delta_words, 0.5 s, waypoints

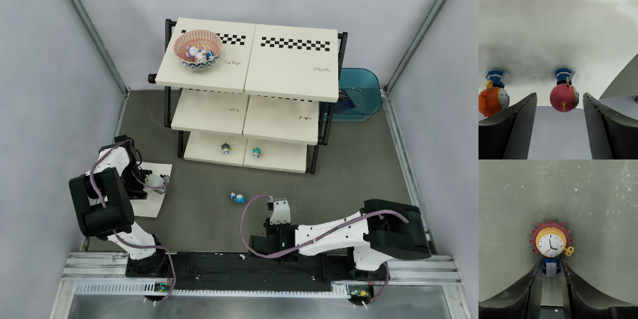R 91 939 245, -5 76 64, 100 -1 8, 19. L -417 913 388, -13 99 -9, 0 -9 -100, 53. Camera 958, -3 87 49, 100 3 0

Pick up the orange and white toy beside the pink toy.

R left 1 up 9 near 1 tipaway 0 close 19 L right 54 up 56 near 14 tipnear 2 ccw 11 tipright 12 open 1
